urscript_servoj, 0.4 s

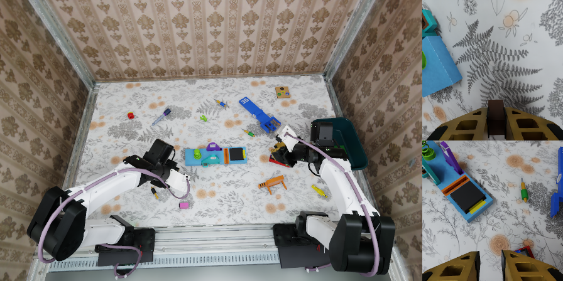R joints -8 64 38 -31 -38 -44, 270 -228 141, 48 57 -66, 76 -65 0, 19. L joints -37 75 38 -30 5 84, 219 141 59, 26 -28 -92, -84 41 -36, 12. Camera -138 -9 939, 49 1 -87, -3 -100 -2
servoj([-0.1354, 1.1110, 0.6656, -0.5483, -0.6704, -0.7635]) # right
rq_move(202) # right
servoj([-0.6390, 1.3029, 0.6549, -0.5284, 0.0871, 1.4574]) # left
rq_move(222) # left

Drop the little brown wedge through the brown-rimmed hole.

servoj([-0.2070, 1.0079, 0.6436, -0.5852, -0.6200, -0.6788]) # right
rq_move(203) # right
servoj([-0.6716, 1.1540, 0.5511, -0.2763, 0.0882, 1.0624]) # left
rq_move(255) # left
